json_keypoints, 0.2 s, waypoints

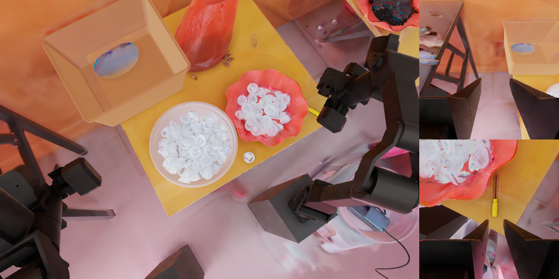R 196 -433 85, 18 8 -98, 42 -91 0, 21. L 357 221 276, 77 -3 -64, -3 -100 1, 40. Camera 131 -5 796, 22 -13 -97, -54 -84 -1
{"right": {"points": [173.8, -442.8, 202.2, 186.9, -414.3, 84.6, 204.3, -451.7, 84.7]}, "left": {"points": [265.0, 224.4, 353.2, 356.1, 191.2, 276.4, 357.8, 251.3, 276.0]}}

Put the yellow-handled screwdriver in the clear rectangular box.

{"right": {"points": [177.3, -442.3, 190.7, 190.5, -413.6, 73.1, 207.9, -451.6, 73.2]}, "left": {"points": [264.9, 224.4, 353.1, 356.1, 190.6, 276.4, 357.8, 252.0, 276.0]}}
